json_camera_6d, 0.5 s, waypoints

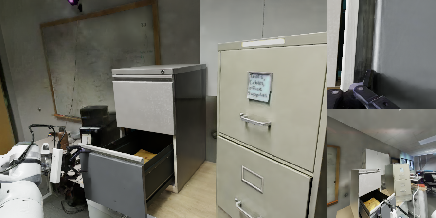R -356 248 1033, 76 11 64, -10 99 -4, 88. Camera 735, -5 -97 -23
{"arm": {"position": [-0.356, 0.248, 1.033], "rotation": [0.640, 0.036, -0.767, -0.104, 0.994, -0.040], "gripper": 0.088}}

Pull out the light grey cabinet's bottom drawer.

{"arm": {"position": [-0.365, 0.265, 1.017], "rotation": [0.663, 0.008, -0.749, -0.152, 0.981, -0.123], "gripper": 0.087}}
